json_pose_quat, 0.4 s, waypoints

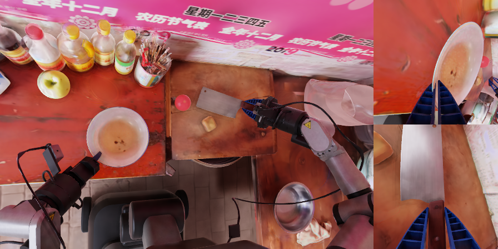R 455 -358 55, 41 36 -84, 91 -27 33, 28. L 278 212 47, 49 -50 -71, 50 -51 70, 4. Camera 300 200 863, 9 -34 -94, -3 -94 34
{"right": {"position": [0.455, -0.358, 0.055], "rotation": [0.010, -0.744, -0.605, -0.285], "gripper": 0.028}, "left": {"position": [0.278, 0.212, 0.047], "rotation": [0.350, 0.858, 0.348, 0.142], "gripper": 0.004}}

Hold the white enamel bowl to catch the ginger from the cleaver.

{"right": {"position": [0.450, -0.356, 0.063], "rotation": [-0.043, -0.717, -0.626, -0.302], "gripper": 0.000}, "left": {"position": [0.279, 0.210, 0.065], "rotation": [0.354, 0.857, 0.345, 0.146], "gripper": 0.000}}
